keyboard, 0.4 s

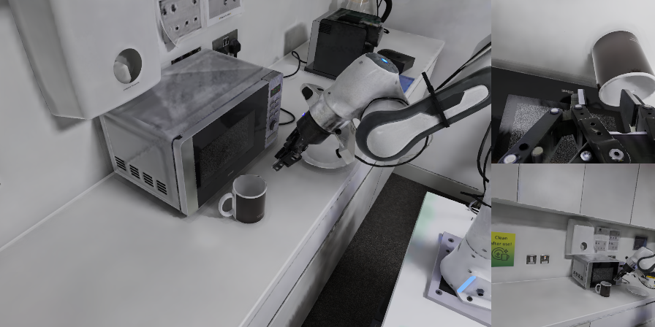R 96 596 716, -52 84 10, -25 -3 -97, 42. Camera 745, 1 65 76, 100 -2 0

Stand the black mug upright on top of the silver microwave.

> a15 f3 s2 i1 j1
